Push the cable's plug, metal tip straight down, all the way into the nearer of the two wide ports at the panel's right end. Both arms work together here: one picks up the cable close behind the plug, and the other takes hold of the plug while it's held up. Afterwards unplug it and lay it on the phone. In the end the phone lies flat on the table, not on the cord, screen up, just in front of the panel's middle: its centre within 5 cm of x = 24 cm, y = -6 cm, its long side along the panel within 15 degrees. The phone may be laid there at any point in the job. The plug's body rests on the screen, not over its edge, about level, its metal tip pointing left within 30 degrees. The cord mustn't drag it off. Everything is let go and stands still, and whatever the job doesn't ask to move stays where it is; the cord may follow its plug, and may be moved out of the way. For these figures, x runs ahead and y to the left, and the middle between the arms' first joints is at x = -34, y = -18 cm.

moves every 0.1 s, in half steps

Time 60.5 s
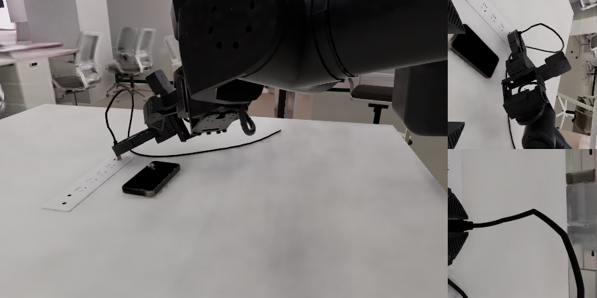C522 R430581459414547520524502597015e548518492 L484543394479552583597501525099e564485292

R501512498
R504514497
R504516497
R506518496
R508520497e509516495
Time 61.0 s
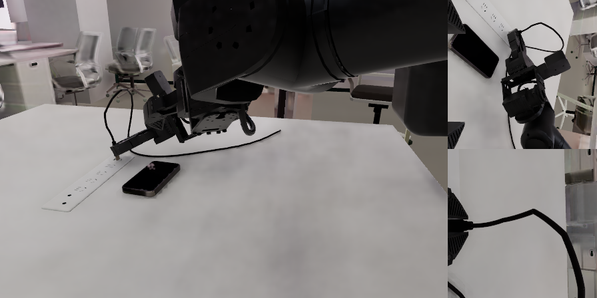C522 R429582459414546520524502597015e548519491 L484543394479552583597501525099e564485292

R511522496e511518496
R512524497
R512526497
R515528496
R513526495
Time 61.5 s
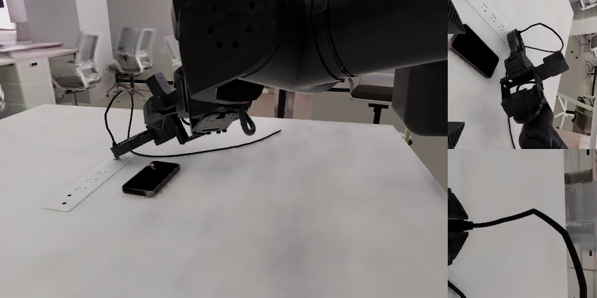C522 R429582459413546520524502597015e549520490 L484543394479552583597501525099e564485292

R513524495
R513522495
R513522495
R513522495
R513522495
R513522495
R513522495
R511520496
R508518497
R505516498
R501512498
R503512499
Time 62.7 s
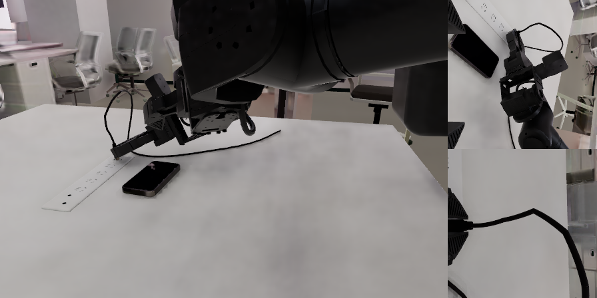C522 R429583459414546520524502597015e549520490 L484543394479552583597501525099e564485292

R504512500
R506516501
R507518499
R507518499
R507516499
R507516499
R507516499
R507516499
R507516499
R507516499
R507516499
R507512499
R507508499
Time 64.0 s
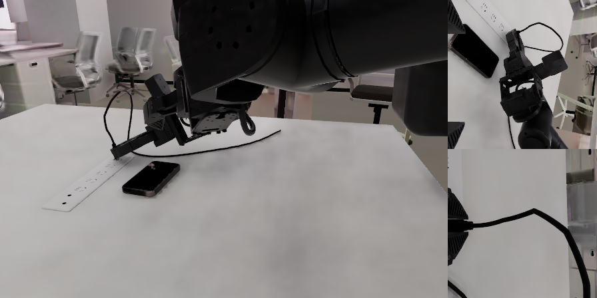C522 R429583459414546520524502597015e549520490 L484543394479552583597501525099e564485292

R504502500
R503494499
R501488498
R501484498
R501486498
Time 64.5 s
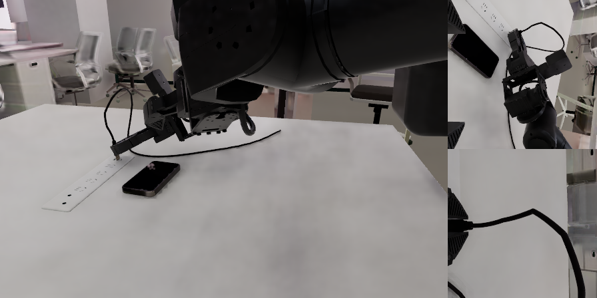C522 R429581459414547520524502597015e549519492 L484543394479552583597501525099e564485292

R498488499
R498494499
R500498500
hold
hold
R504504500
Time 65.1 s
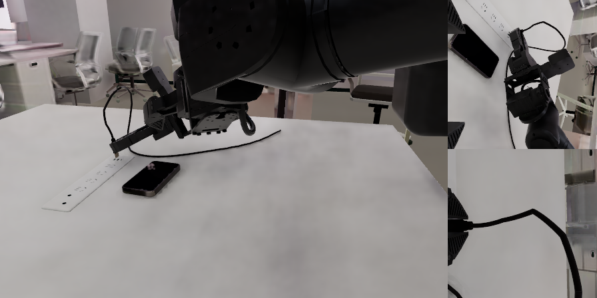C522 R429579459414547520524502597015e548518492 L484543394479552583597501525099e564485292

R511508496
R509510495
R506516496
R505514498
R507514499
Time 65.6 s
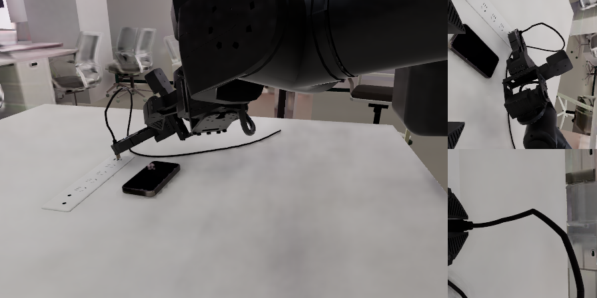C522 R430580459414547520524502597015e549519492 L484543394479552583597501525099e564485292

R505512498
R505512498
R503510499
R501508498
R501508498
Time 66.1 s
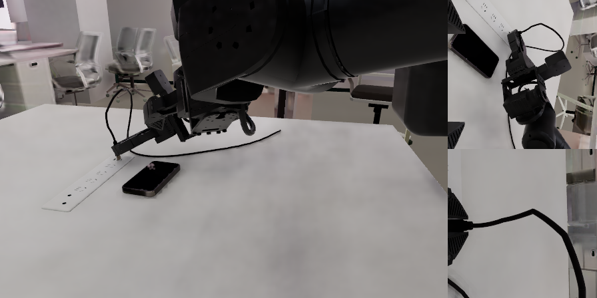C522 R430581459414547520524502597015e549519492 L484543394479552583597501525099e564485292

R501508498
R501508498
R501510498
R502512496
R504516497
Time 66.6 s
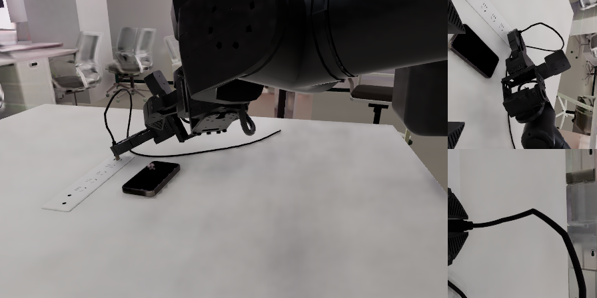C522 R429582459414547520524502597015e549519491 L484543394479552583597501525099e564485292

R504516495
R505516494
R507516494
R507516494
R509518495
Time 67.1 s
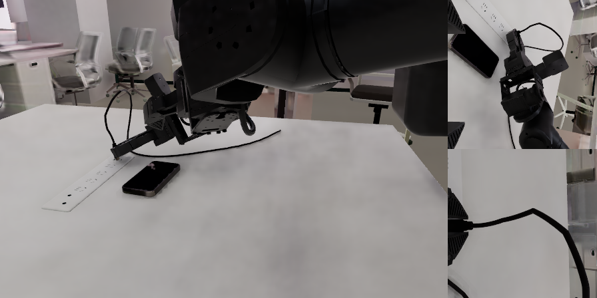C522 R429583459414547521524502597015e549520490 L484543394479552583597501525099e564485292

R511520496
R511520496
R509518495
R509518495
R509518495
R509518495
R509518495
R509518495
R509518495
R506514496
R506512496
R504510497
R501506498
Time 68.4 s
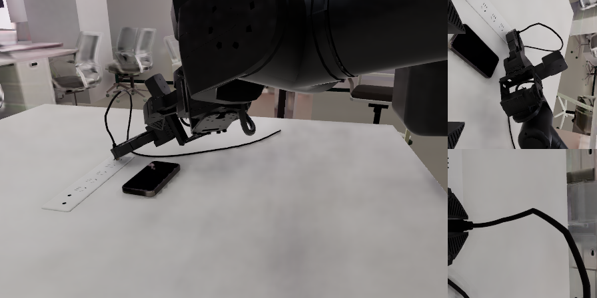C522 R429583459414547521524502597015e549520490 L484543394479552583597501525099e564485292

R501510498
R504512497
R505514498
R507516499
R507516499
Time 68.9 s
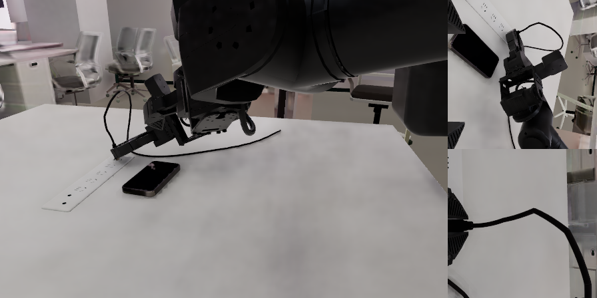C522 R429583459414547521524502597015e549520489 L484543394479552583597501525099e564485292

R507516499
R505514498
R505514498
R507514499
R507514499
R505514498
R505514498
R508514497502498501490
R508514497503498504490
R510514498502500505490
R510514498500500504490
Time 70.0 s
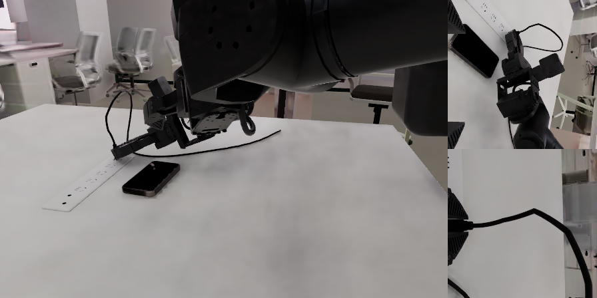C522 R429584459412543521524502597015e550522489 L484543394479552583597501525099e564485292

R510516498
R510518498
R510520498
R510522498
R511522496
